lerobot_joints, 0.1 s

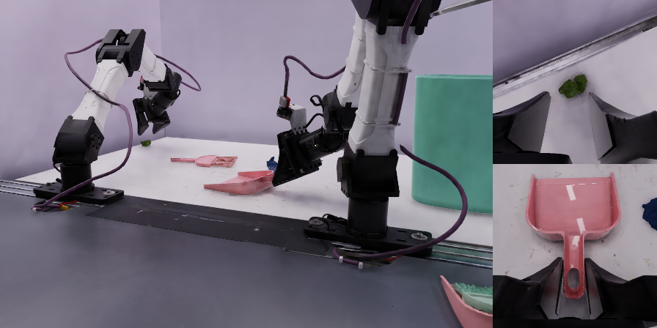R joints 25 73 15 19 -45 -30, 190 -96 38, 19 87 -46, 97 -23 -2, 25. L joints 10 138 111 -24 -45 -39, 545 506 61, 32 77 -55, 92 -39 -3, 50. Camera -676 -364 280, 90 37 -23, 38 -93 0
{"right_j1.pos": 24.6, "right_j2.pos": 73.4, "right_j3.pos": 14.5, "right_j4.pos": 18.6, "right_j5.pos": -44.9, "right_j6.pos": -29.9, "right_grip.pos": 29, "left_j1.pos": 10.0, "left_j2.pos": 137.8, "left_j3.pos": 110.8, "left_j4.pos": -23.7, "left_j5.pos": -45.2, "left_j6.pos": -39.0, "left_grip.pos": 59}

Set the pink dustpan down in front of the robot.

{"right_j1.pos": 25.3, "right_j2.pos": 73.7, "right_j3.pos": 13.7, "right_j4.pos": 20.7, "right_j5.pos": -45.4, "right_j6.pos": -29.6, "right_grip.pos": 0, "left_j1.pos": 9.9, "left_j2.pos": 137.8, "left_j3.pos": 111.2, "left_j4.pos": -24.1, "left_j5.pos": -44.8, "left_j6.pos": -39.1, "left_grip.pos": 59}
